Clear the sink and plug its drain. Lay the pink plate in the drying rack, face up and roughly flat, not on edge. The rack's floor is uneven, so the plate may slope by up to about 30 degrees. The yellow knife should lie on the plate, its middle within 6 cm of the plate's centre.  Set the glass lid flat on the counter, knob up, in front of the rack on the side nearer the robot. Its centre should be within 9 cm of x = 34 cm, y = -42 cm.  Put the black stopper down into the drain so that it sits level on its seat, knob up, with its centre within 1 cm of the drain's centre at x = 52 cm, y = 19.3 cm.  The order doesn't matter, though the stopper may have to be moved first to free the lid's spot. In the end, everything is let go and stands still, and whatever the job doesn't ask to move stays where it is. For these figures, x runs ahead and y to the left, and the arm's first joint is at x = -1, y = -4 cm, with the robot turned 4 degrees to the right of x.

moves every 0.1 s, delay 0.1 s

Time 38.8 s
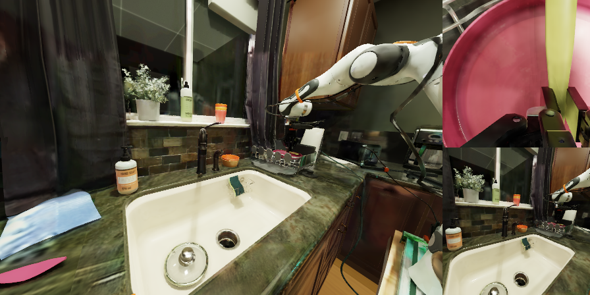C512 R618550474503599488402500478013e628453366

R496514504502499503490
R496514504502499503490
R496515504502499503490
R496513504502499503490
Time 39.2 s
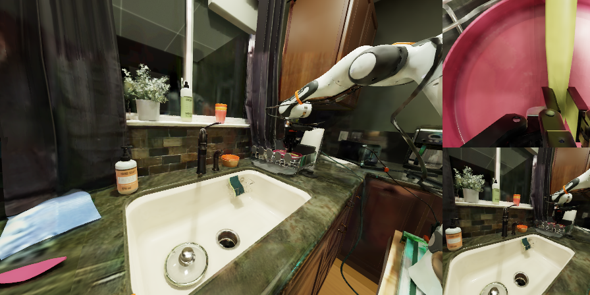C512 R618552474503599488402500478013e628454366

R495511504502499503490
R495508504502499504490
R495507503502499504490
R495506503502499504490
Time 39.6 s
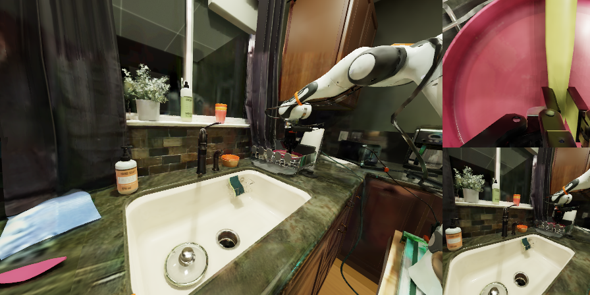C512 R619554474503599488402501478013e628454367

R495506503501499503490
R497505502501499503490
R498503502
R499502502
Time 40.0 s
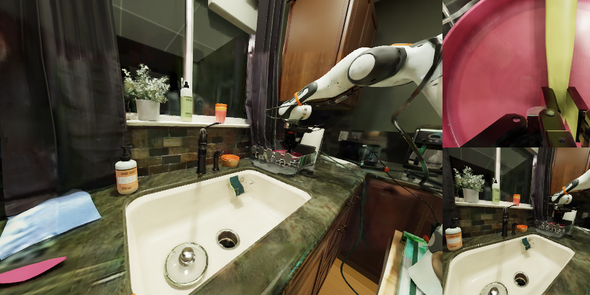C512 R617555475501599489403499478013e628454367

hold
hold
hold
hold
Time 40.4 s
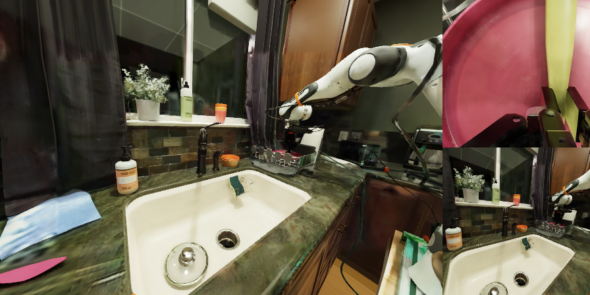C512 R617555475500599490403498477013e628454367

hold
hold
R500500500500500500524
R500500500500500500524
R500500500500500500523
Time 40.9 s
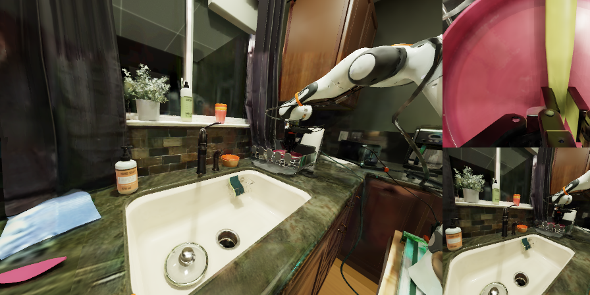C512 R617555475500599490403497477018e628454367

R500500500500500500514
R500500500500500500505
hold
hold
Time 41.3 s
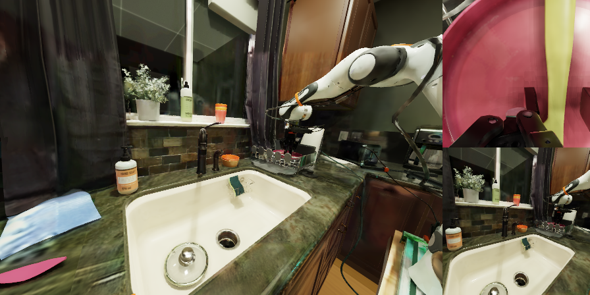C512 R617555475500599490403497477037e628454367

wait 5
R502484498
R504469497501500500500
R514457481505499501500
R524449463508498501500
R533448445510498501500
R537450433512497501500
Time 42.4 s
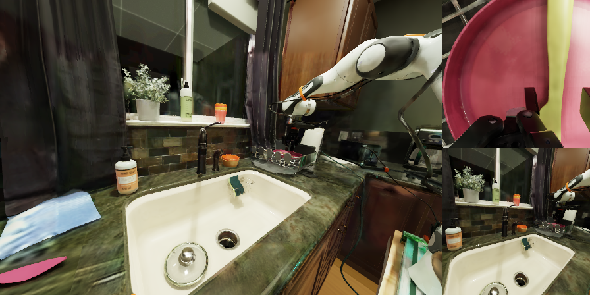C512 R620546474498600496403497476037e630448360

R528466442509498501508
R527468439509497501508
R528469439510497501506
R531468440511497501520
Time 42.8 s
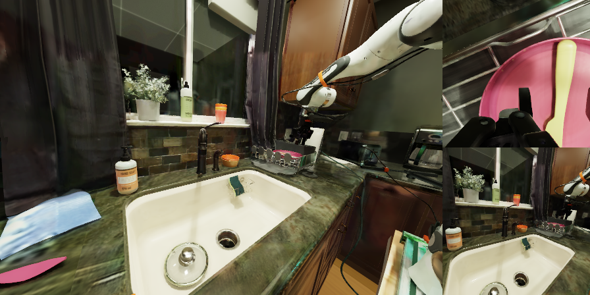C512 R628533461496600506403497475045e636436341

R532466439511497501520
R523476452508498500517
R514486466505498500508
R506496479
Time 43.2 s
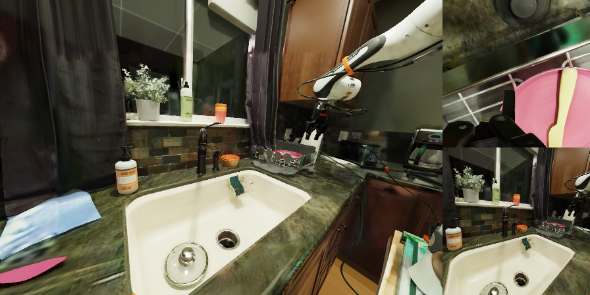C512 R636524449494599515404498473065e642430323

R504502489
R505504494
R505503496
R504501497
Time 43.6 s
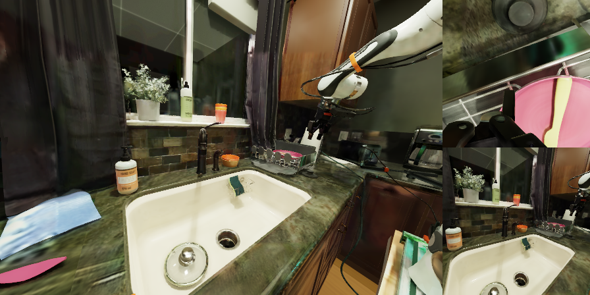C512 R636524445493598516404498472065e643429318

R503499498
R501498498
R500498498
R499498499
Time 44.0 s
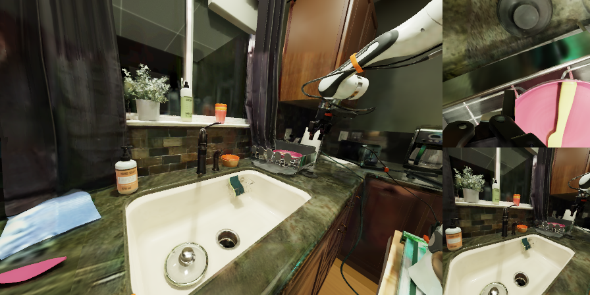C512 R637524445494598517404499472065e643429318

hold
hold
hold
hold
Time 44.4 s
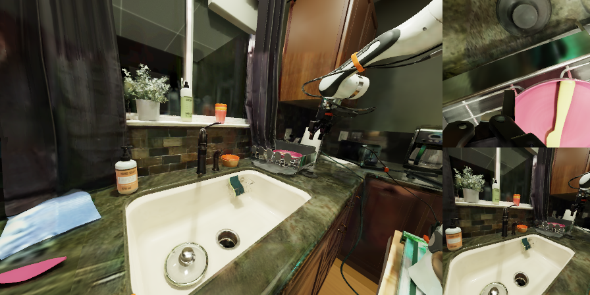C512 R637523445494598517404499471065e644429317

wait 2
R499509501e499500504
R499530501501500501500e498501509
R500557499503499502500e497502517
R503581495504499503500e495503525
R507593489504499502500e494505530
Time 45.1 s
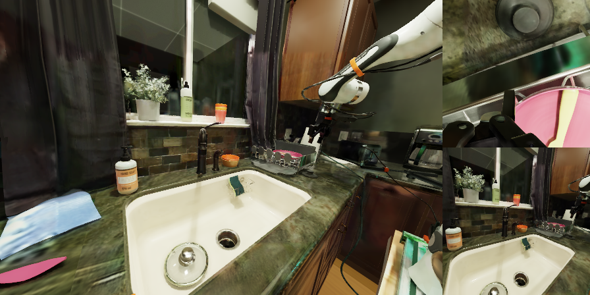C512 R637532444494598519404499471065e643429319

R511587484504500501500e494505530
R511564486503501500500e495504524
R507535492e497503514
R503513499
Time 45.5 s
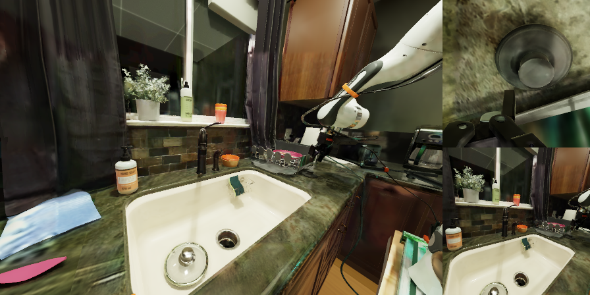C512 R640556439493597522405500470065e642430326

R500501503
R499498504
R499498504
R499498503
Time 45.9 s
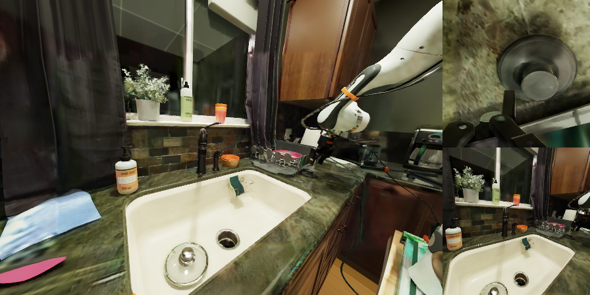C512 R641558438494597522405501470065e642431327

R500499503
R500499502
R500499502
hold
